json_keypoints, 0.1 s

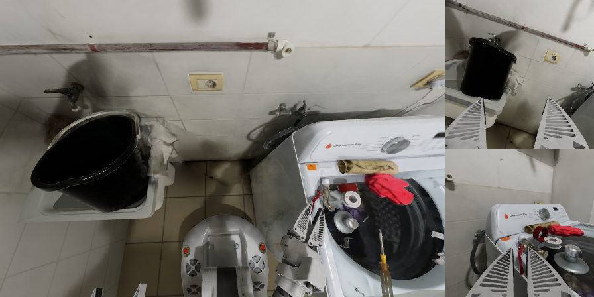R 520 -277 38, 81 -57 -13, -57 -82 0, 26. L 353 271 91, 93 3 -36, 15 -94 29, 119. Camera 532 23 560, 36 -2 -93, -3 -100 1
{"right": {"points": [422.5, -208.8, 53.6, 533.0, -258.3, 37.8, 506.8, -295.8, 37.8]}, "left": {"points": [241.1, 267.5, 134.3, 362.9, 205.5, 111.0, 342.6, 336.8, 70.1]}}

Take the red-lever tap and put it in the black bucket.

{"right": {"points": [436.8, -224.5, 34.4, 549.8, -270.1, 23.5, 523.9, -309.7, 23.5]}}
